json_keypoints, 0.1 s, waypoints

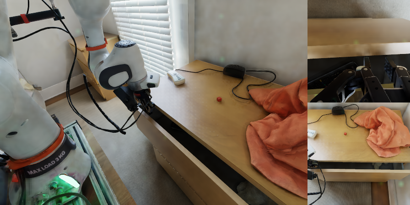R 373 105 -45, 10 8 -99, 3 100 9, 30. Camera 123 -396 432, 40 68 -61, 79 -60 -16
{"arm": {"points": [360.2, 94.6, 74.3, 371.9, 79.7, -46.9, 373.5, 129.8, -42.4]}}

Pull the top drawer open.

{"arm": {"points": [354.1, 93.6, 64.2, 366.0, 79.0, -56.9, 367.2, 128.6, -52.5]}}
